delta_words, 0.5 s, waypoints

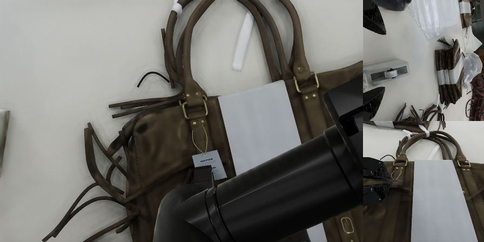R -22 776 4, -2 83 55, 16 55 -82, 5. L -540 651 -57, 27 58 77, 94 1 -34, 92. Camera 906, -8 99 11, 100 8 0

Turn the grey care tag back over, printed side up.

R left 2 down 3 near 1 tipaway 2 tipright 3 close 2
